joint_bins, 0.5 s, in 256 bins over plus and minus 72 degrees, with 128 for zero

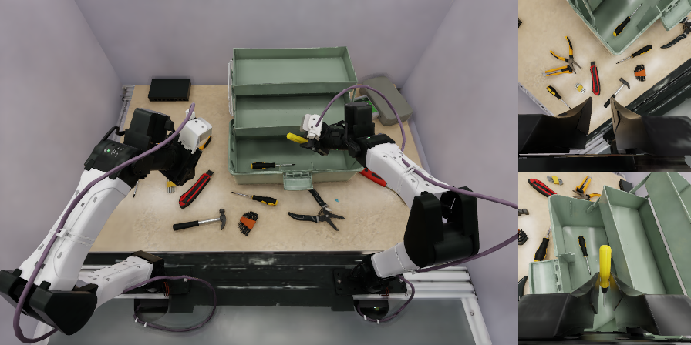R joints 13 88 60 -12 -45 -57, 379 -124 168, 37 81 -45, 90 -20 38, 18. L joints -20 66 71 -58 10 18, 246 199 227, 48 -35 -81, -65 -76 -5, 38. Camera -109 12 864, 48 0 -88, 0 -100 0

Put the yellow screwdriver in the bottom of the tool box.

123 139 121 142 125 123 0 128 128 128 128 128 128 106
